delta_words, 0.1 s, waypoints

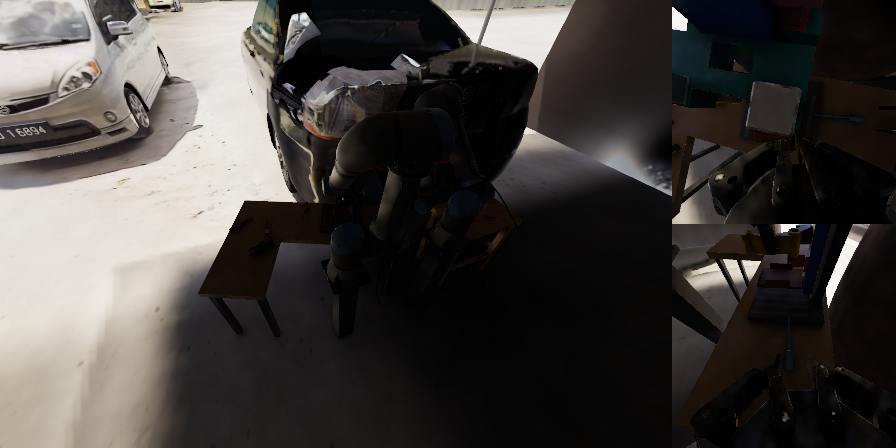R 263 873 982, -67 74 -4, -8 -2 100, 42. L 73 793 927, -13 97 21, 98 9 18, 9. Camera 1448, 0 71 70, 100 0 0

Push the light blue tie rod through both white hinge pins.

R down 6 near 4 tipnear 1 open 1 L near 1 tipaway 0 close 9
